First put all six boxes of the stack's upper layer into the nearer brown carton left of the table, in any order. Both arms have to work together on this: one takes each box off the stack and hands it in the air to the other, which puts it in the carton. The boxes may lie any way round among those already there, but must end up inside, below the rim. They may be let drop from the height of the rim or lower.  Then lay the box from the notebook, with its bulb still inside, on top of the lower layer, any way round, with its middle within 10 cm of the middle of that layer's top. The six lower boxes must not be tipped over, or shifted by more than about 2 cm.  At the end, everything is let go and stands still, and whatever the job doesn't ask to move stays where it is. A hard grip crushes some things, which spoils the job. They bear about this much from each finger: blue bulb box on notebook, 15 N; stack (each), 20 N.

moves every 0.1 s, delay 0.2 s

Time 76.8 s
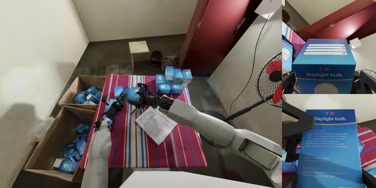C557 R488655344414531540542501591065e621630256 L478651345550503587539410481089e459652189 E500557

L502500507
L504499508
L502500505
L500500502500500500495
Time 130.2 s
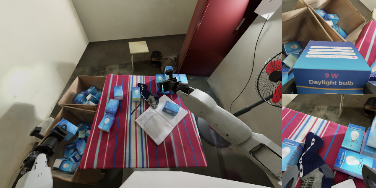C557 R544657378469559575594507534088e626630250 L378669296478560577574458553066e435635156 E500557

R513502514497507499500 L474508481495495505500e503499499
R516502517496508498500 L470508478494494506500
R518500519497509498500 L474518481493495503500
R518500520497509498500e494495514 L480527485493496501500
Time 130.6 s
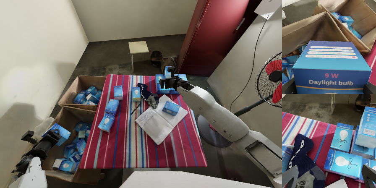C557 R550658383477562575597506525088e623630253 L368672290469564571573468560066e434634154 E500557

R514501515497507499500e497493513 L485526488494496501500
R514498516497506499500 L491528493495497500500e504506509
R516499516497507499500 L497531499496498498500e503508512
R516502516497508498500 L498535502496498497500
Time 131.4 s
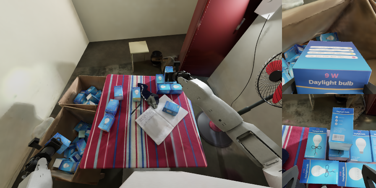C557 R561659395493568573600504506088e618629261 L362695283467574559567475570066e434637159 E500557

R514499513499505499500 L498524501496499498500
R507503511499503500500 L497522501497499498500
R503508510499502500500 L496528501496499498500
R503513512498503499500 L495536500495498498500
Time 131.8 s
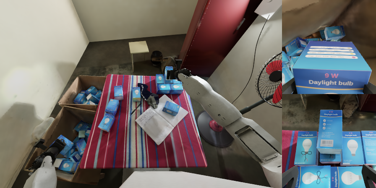C557 R568660400500570572600502498088e617627265 L361707283468578553565477572066e434639164 E500557

R503508508 L498523501496499498500
R501505506e500494507 L498518502497498499500
R500504506e502494506 L496518502497499499500
R503504507 L496519501497499499500
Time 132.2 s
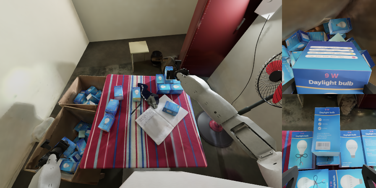C557 R568665403502571570600501496088e614627267 L361718282470582548563479575066e433641168 E500557

R506504506500502500500 L497516500498499499500
R502504504 L497512500498499499500
R500502503 L498509501
R498501502 L498506502
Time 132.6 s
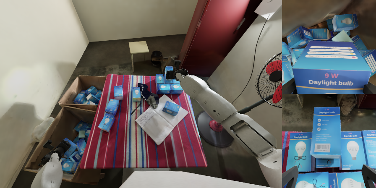C557 R569668405503572570600501495088e614626269 L359726281470585544561481577066e432642172 E500557

R499501502 L499506501499500500500
R500502502 L498506501
R499502502 L498506501499499500500
R498502502e502495504 L498506501499499500500
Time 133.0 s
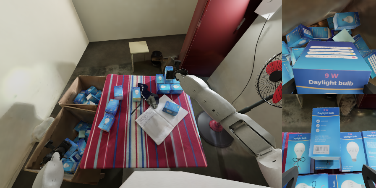C557 R570668406503571570600501495088e614626269 L359728282471585543561481577066e432643174 E500557

R498501502e503495504 L499503501e494498502
R501498501 Le494497500
R504497501 L498498500
R504498501 L497498500
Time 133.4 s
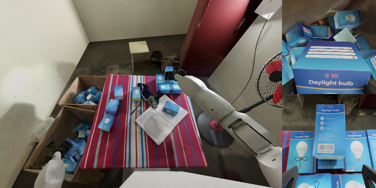C557 R567670406502571570600501496088e614625270 L360731283472586543560481577066e431643175 E500557

R502499501 L498499499
R501498501 L498499499
L498499499
hold
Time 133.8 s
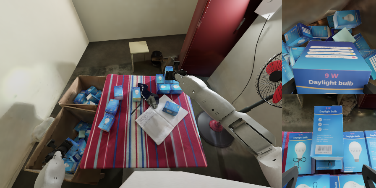C557 R568670406503571570600501495088e614625270 L360730283471586543560481577066e430643175 E500557

hold
hold
hold
R499500501 L500499500500500500524
R498500503 L500499500500500500524
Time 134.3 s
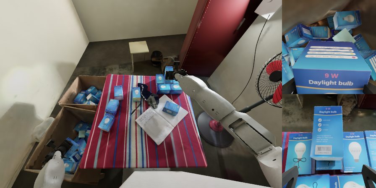C557 R568669406503571570600501495088e614625270 L359730283471585543560481577066e430643175 E500557

R497505509500501500500 L501499500500500500515
R497510514
R495515519
R494517518
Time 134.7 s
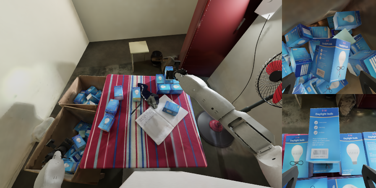C557 R570671409504571570600501493088e612624272 L359730283471585543560482577089e430643175 E500557

R497512514
R498509512
R499508511
R498508510
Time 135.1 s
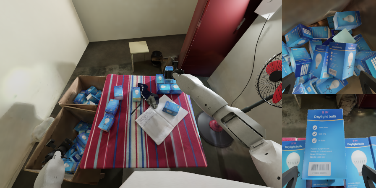C557 R569677415503571570600501494088e607623277 L359730283471585543560482578089e430643175 E500557

R497506507
R497505506
R497503504
R498503504
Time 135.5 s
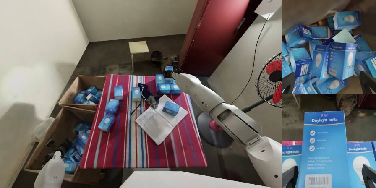C557 R570680418504571570600501493088e604622279 L359730283471585543560482578089e430643175 E500557

R497504505
R497505506
R496503504
R497500502500500499495
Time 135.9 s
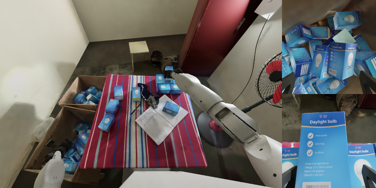C557 R570682420504571570600501493088e602622281 L359730283471585543560482578089e430643175 E500557

R497499500500500499495
R498500499500500499495
R498500499500500500495
R497500499500500500495
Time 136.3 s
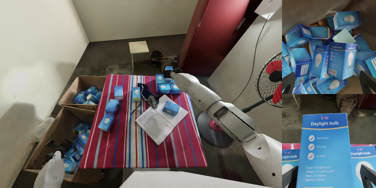C557 R570682421504571570600501493083e601621281 L359730283471585543560482578089e430643175 E500557

R498500500500500500495
R499500500500500500495
R499499500500500500495
R500499500500500500495
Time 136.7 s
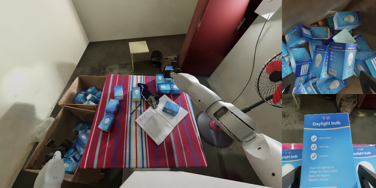C557 R569682421504571570600501493074e601621282 L359730283471585543560482578089e430643175 E500557

R500499500500500500495
R501499500500500500495
R500500500500500500495
hold
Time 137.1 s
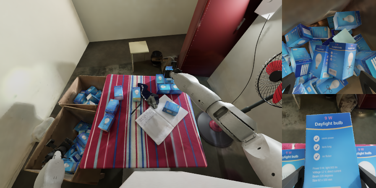C557 R569682421504571570600501493067e600621282 L359730283471585543560482578089e430643175 E500557

hold
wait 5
R500496500500500500495 L500491501501501500500
R500493500500500500508 L501484501503502501500
R500487499 L502472501505502503500
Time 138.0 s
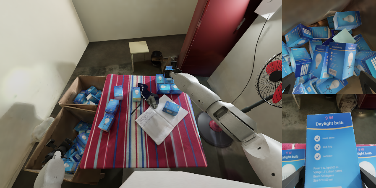C557 R569682421504571570600501493066e601621281 L359729284471585544561481577089e430643174 E500557

R497483498 L503467497506502504500
R499482498 L503465498506502504500
R496475493500498500500 L505458498507503505500
R491467489500497500500 L507449499509504506500
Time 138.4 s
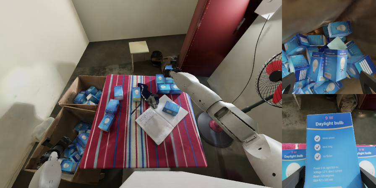C557 R567677420504571570600500493066e602621281 L359715285468579552564478574089e430640168 E500557

R485470486502495501500 L507450499509504505500
R484479483502494502500 L507460499507504504500
R484487480501494502500 L509466500507504503500e512495486
R482493476502492501500 L517471504507504501500e516498490
